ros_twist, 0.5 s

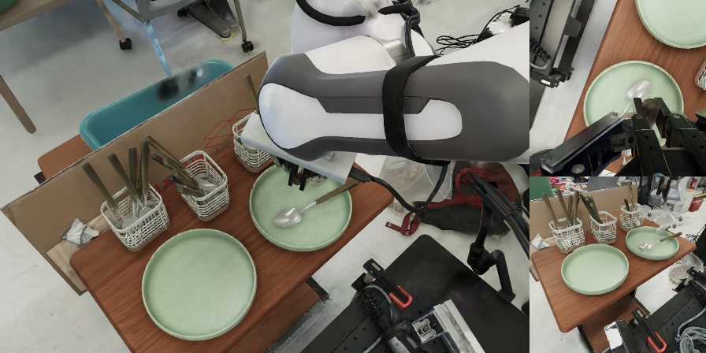R 498 -33 230, -2 11 -99, 90 43 3, 15. Camera 236 252 822, 42 -35 -84, -64 -77 0

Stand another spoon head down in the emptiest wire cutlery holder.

twist: {linear: {x: 0.085, y: -0.028, z: 0.070}, angular: {x: 0.29, y: 0.06, z: -0.63}}
gripper: {position: 0.000}
